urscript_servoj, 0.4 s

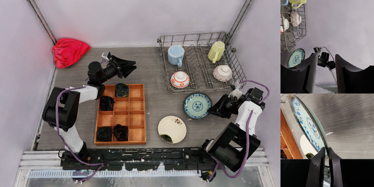R joints -42 69 46 -55 -38 -10, 205 -348 116, 52 37 -77, -28 -78 -56, 5. L joints -18 103 51 57 38 -97, 403 41 248, 57 -82 5, 3 8 100, 30. Camera -170 -5 965, 49 1 -87, -1 -100 -2
servoj([-0.7246, 1.2101, 0.7989, -0.9664, -0.6624, -0.1753]) # right
rq_move(241) # right
servoj([-0.3055, 1.7976, 0.8879, 0.9894, 0.6670, -1.6920]) # left
rq_move(165) # left

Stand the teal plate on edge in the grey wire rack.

servoj([-0.5581, 1.3017, 1.2391, -1.2594, -0.6853, -0.4994]) # right
rq_move(255) # right
